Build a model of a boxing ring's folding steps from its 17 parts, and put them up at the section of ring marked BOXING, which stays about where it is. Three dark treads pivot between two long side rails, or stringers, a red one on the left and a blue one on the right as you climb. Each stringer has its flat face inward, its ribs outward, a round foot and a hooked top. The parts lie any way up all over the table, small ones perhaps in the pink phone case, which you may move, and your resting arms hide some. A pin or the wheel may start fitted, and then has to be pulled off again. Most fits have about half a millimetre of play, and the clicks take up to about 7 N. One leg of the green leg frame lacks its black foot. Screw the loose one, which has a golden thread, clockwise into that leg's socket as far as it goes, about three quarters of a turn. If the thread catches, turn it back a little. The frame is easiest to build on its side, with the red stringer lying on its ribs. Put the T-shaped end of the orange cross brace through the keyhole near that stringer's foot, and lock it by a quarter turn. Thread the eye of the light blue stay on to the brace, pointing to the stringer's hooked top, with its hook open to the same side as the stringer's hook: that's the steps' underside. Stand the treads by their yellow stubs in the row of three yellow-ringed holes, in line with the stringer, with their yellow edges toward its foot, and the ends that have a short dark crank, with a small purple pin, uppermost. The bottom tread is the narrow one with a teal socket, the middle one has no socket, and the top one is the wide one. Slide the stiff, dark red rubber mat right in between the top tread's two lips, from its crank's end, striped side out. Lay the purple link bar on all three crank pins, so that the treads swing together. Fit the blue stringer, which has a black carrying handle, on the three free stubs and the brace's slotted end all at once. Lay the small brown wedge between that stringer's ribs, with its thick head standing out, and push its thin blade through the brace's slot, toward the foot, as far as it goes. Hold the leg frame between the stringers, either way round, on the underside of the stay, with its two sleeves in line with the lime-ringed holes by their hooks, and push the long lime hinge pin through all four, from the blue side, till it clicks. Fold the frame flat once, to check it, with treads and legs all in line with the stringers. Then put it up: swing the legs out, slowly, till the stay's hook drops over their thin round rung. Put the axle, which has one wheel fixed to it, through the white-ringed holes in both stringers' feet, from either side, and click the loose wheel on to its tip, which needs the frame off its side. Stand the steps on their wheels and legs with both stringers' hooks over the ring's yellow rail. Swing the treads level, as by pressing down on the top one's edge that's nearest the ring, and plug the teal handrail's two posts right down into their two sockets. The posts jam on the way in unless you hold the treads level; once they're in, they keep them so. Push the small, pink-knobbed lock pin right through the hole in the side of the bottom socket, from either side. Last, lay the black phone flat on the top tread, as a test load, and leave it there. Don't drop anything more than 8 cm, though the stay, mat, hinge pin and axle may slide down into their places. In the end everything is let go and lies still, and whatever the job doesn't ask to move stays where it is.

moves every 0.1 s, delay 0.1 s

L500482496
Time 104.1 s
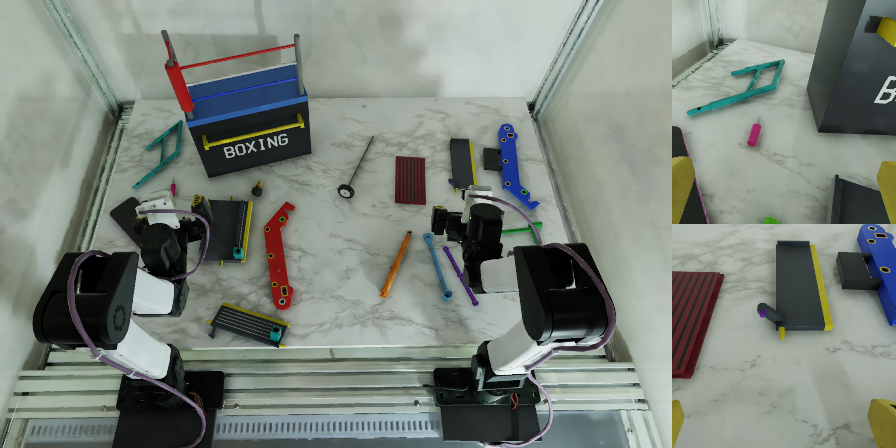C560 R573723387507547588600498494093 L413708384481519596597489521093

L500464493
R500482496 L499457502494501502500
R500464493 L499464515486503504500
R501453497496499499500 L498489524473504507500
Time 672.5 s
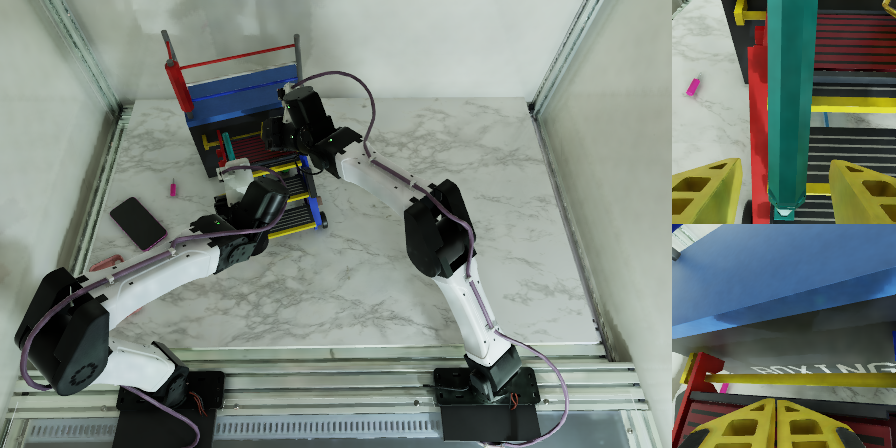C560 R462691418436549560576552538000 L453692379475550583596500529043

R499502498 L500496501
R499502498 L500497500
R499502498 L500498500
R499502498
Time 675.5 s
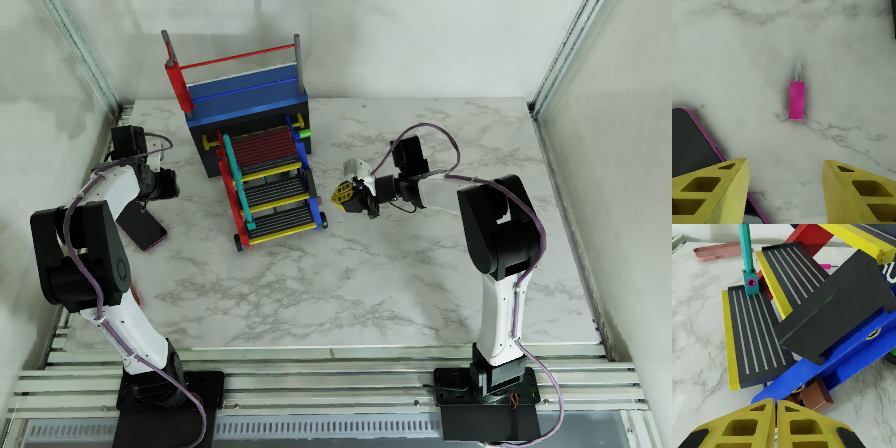C560 R498710385405530497496496600000 L400719400490587549599502516036

R494465503515496509500 L504503504501504499500
R495478504511497506500 L503503504501504499500
R497490504507499503500 L502503504501503499500
R498496504503500501500 L501503503
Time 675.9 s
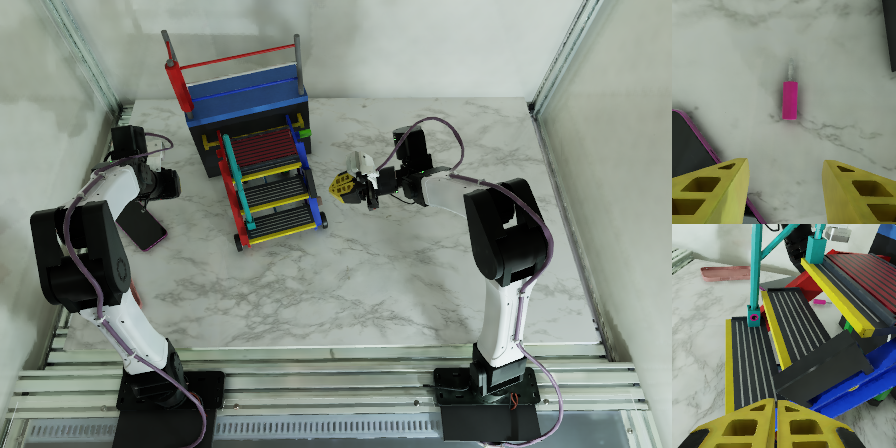C560 R496701385403523496492484598000 L401719400493587549599501514036

R498499504 L500502503
R499500503 L499500503
R499500503 L499500502
R500501503 L498500501
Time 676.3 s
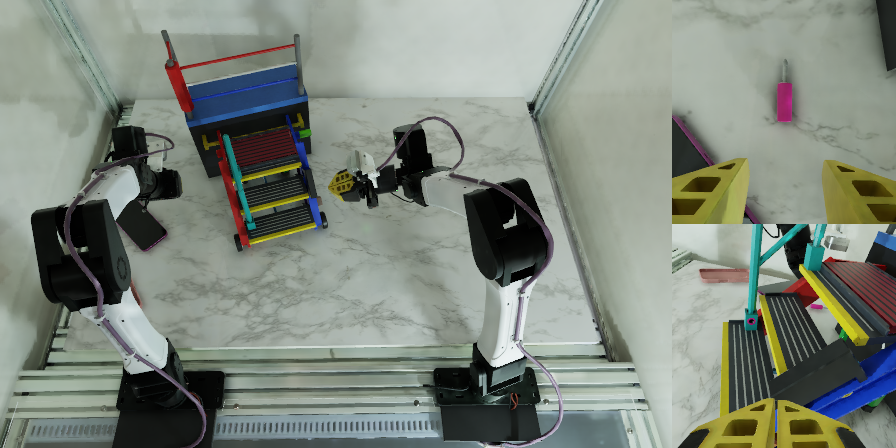C560 R496700386402522497492481598000 L402720400494587549599500512036

R500502502
R500503501
R500504501
R500504501
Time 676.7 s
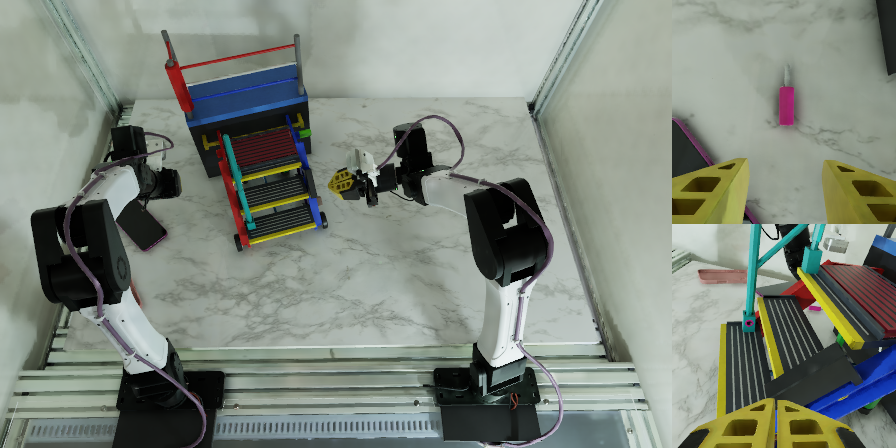C560 R496699386402522497492480598000 L401720401494586550599500512036

R500504501
R500504501
R501504501 L498508512503500501500
R500504501 L496514523506499502500
R500504500 L497514523506499502500
R500504500 L498514519503500501500
R501504500 L499511515
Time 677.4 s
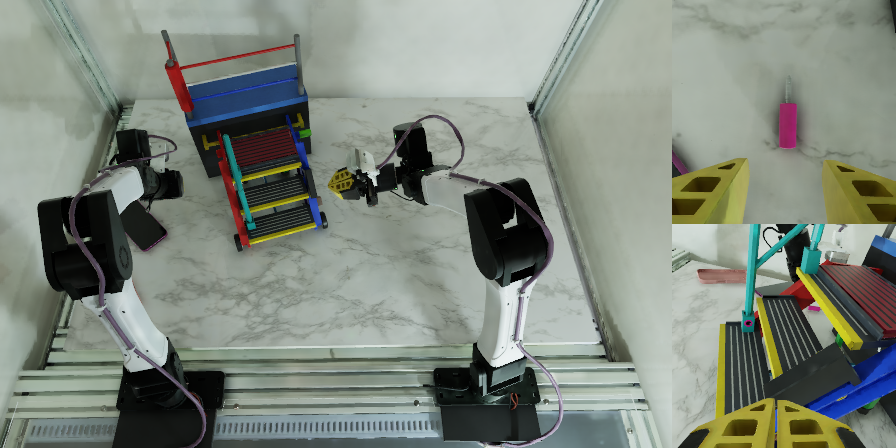C560 R496699386402522497493480598000 L401726405493586551599500513036

R501504500 L500512513501500501500
R500504499 L500509509
R500503499 L501506509
R500503499 L500503511
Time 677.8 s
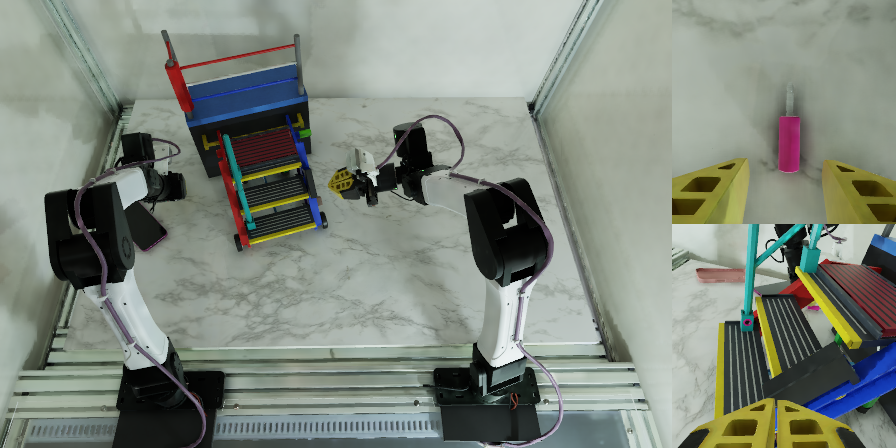C560 R496700386402522497493480598000 L400731407493586550599500513036

R501503499 L500502511
R500503499 L501504509501500501500
R500503499 L502504507500500500500
R500503499 L502504506
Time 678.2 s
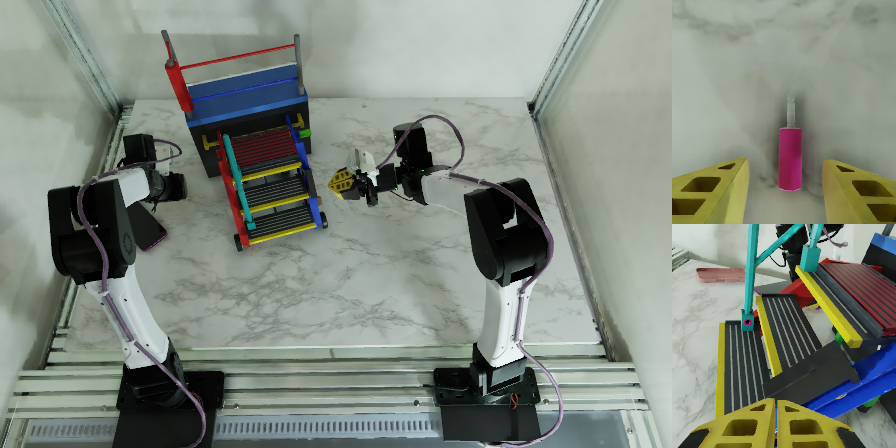C560 R496700386403522497493480598000 L400733408493586551599500513036

R500502500 L502505505499500500500
L502503504
L502500504
L503501502
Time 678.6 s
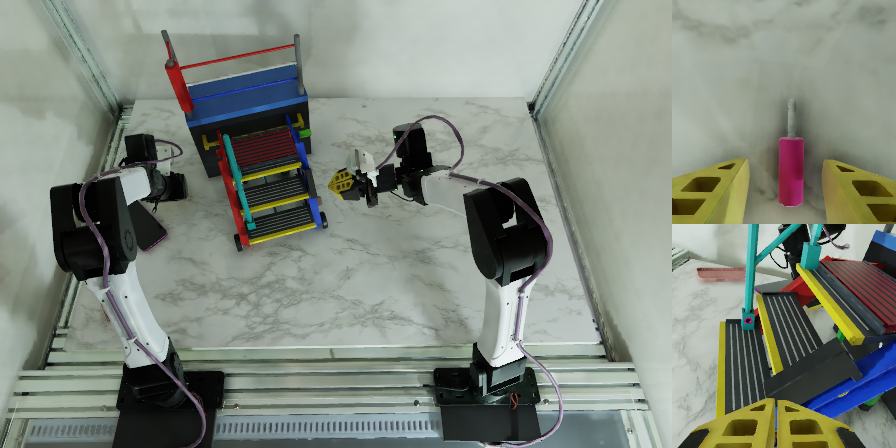C560 R496700386403522497493481598000 L400735409493586550599500513036

L503501501
L503501501
L503500501
L502500501
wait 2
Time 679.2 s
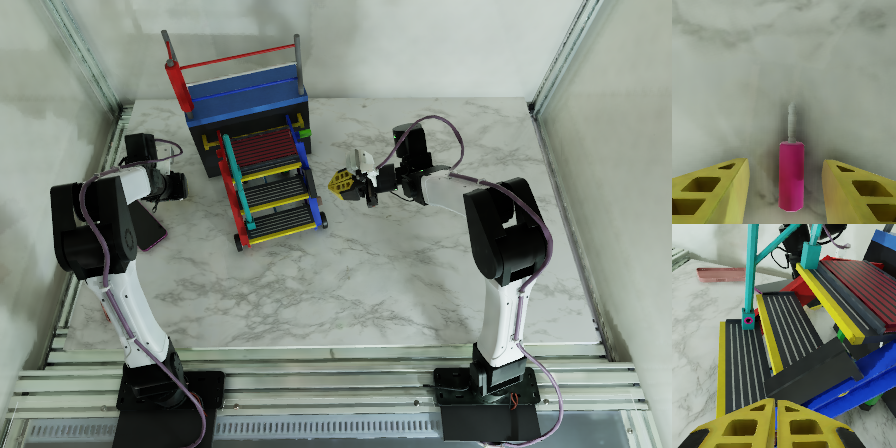C560 R496700386403522497493481598000 L399735410493586550599500513036

hold
L501501498
hold
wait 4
L500500498499500500464
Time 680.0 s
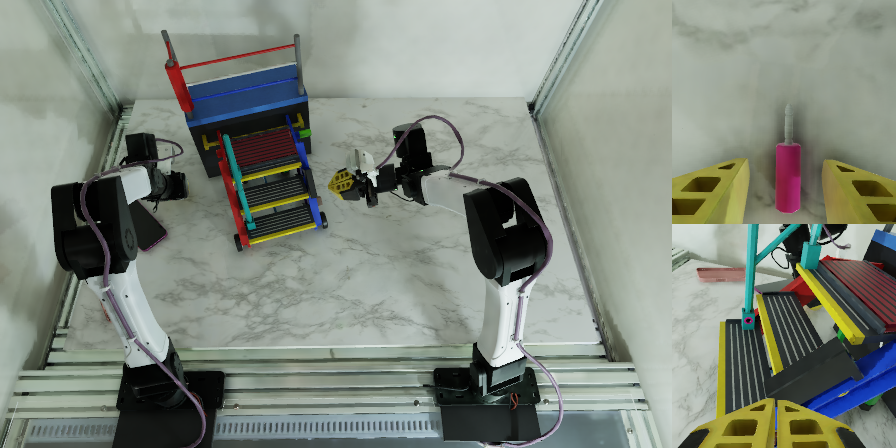C560 R496700386403522497493481598000 L400735410494586550599500512036

L500500498499500500463
L500501498499500500486
L500501498499500500490
L500501498499500500490
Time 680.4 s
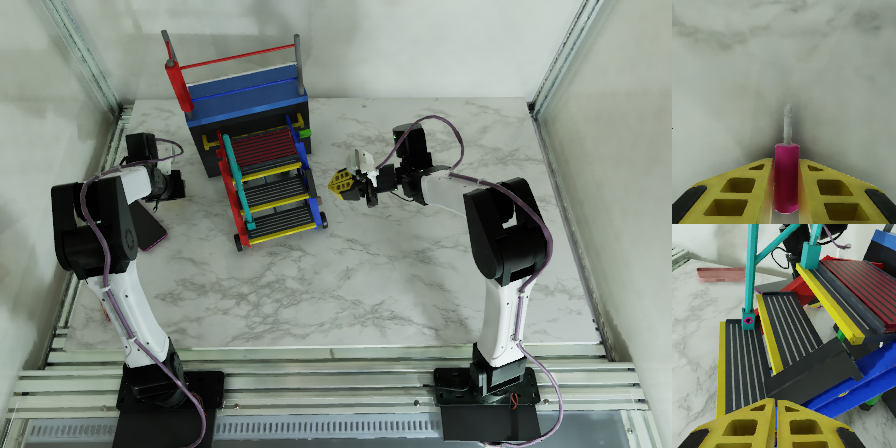C560 R496700386403522497493481598000 L400735410494586550599500512011

L500501498499500500490
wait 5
L499494488496500502490
L498486477492501503490
L500465473496507511490
L501445472502513518490
L520442465506524522490
L538450456506532522490
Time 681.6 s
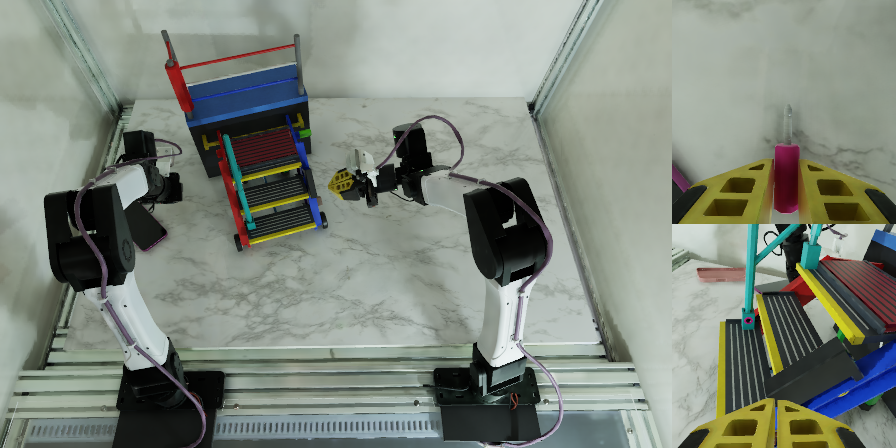C560 R496700386403522497493481598000 L401727402490588547599508506011

L548465446505538520490
L548473443505541518490
L539475446508541517490
L536473453512542515490
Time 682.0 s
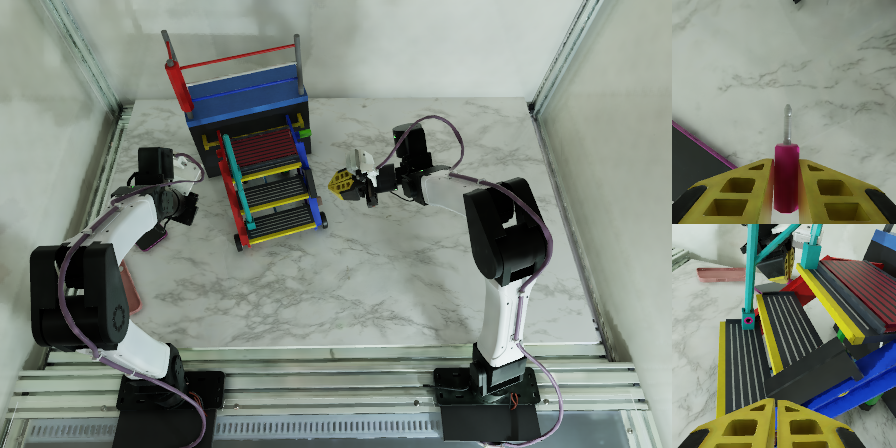C560 R496700386403522497493481598000 L417715385494584553592525471011

L535476462516543513490
L536481469517544511490
L535485480519544511490
L534485491522544511490
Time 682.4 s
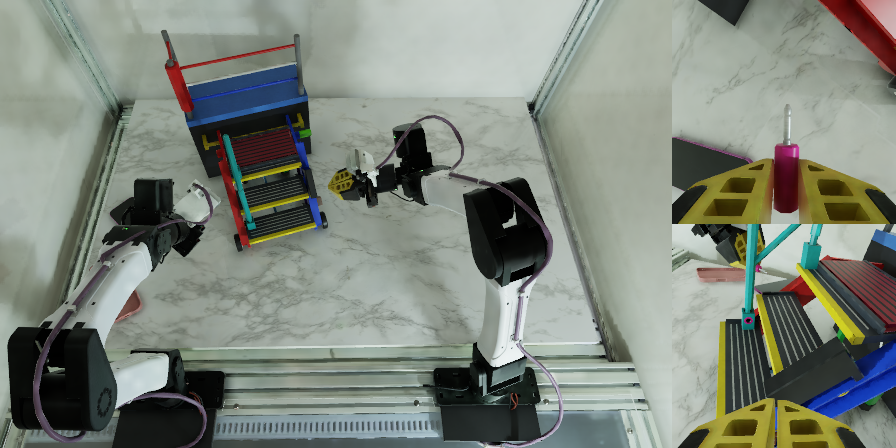C560 R496700386403522497493481598000 L426709370505578562571541443011

L532485503525543512490
L531483512527542512490
L522492518523532510490
L515500521519524508490
